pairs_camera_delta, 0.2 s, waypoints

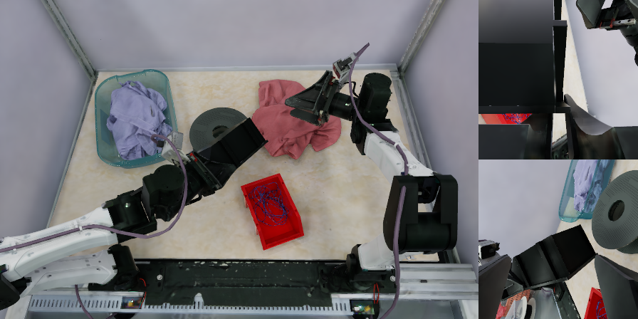R 136 -137 844, -87 -35 33, 30 15 94, 87. L -27 18 788, 57 -59 57, 55 -24 -80, 10. Camera 942, -4 -49 -87

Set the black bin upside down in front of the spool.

R: position x=+2 y=+1 z=+6 rotation rx=-1.1 ry=-0.1 rz=-0.5 grip=+1 | L: position x=-19 y=+33 z=+16 rotation rx=+6.0 ry=-16.8 rz=+5.7 grip=-10
